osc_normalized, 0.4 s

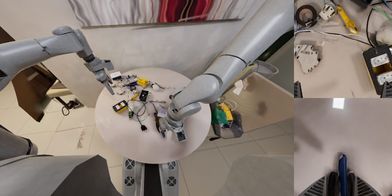R 224 -87 75, 7 2 -100, -26 96 0, 39. L 517 302 173, 6 -16 -98, -94 -35 0, 119. Base. Head 0 51. Camera 47 25 624, 63 0 -78, 0 -100 -1

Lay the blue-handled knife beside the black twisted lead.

[-0.060, -0.009, -0.120, -0.001, -0.002, -0.005, 0.36, 0.000, 0.000, 0.000, 0.000, 0.000, 0.000, -0.98, 0.000, 0.000, 0.000, 0.000, 0.000]
